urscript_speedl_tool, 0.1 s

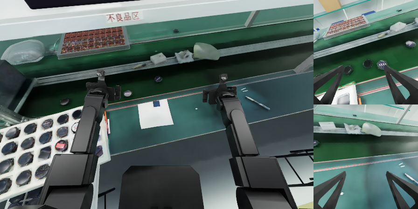R 294 519 386, 8 54 84, 99 -16 0, 99. L -251 497 397, -9 51 86, 98 18 0, 99. Base. Camera 647, -1 86 50, 100 1 0

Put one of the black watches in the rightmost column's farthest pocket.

speedl(in_tool([0.000, 0.000, 0.000, 0.00, 0.00, 0.00]), a=5) # right
rq_move(3) # right
speedl(in_tool([0.000, 0.000, 0.000, 0.00, 0.00, 0.00]), a=5) # left
rq_move(3) # left
set_base([0.051, 0.003, -0.03])
